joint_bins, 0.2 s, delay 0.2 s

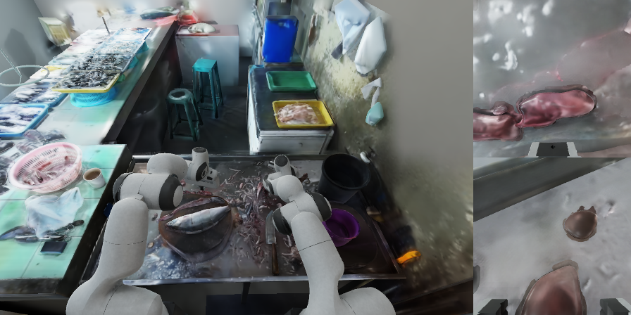R joints 19 80 -25 -60 10 159 83, 815 -297 26, 42 -24 -88, -48 -88 1, 65. L joints -7 50 -4 -93 4 132 43, 634 210 72, -17 3 -98, -18 -98 0, 0. Camera -86 -12 1129, 68 2 -73, 4 -100 1

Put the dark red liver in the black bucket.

128 129 128 130 128 128 128 222 128 128 128 128 128 128 128 0
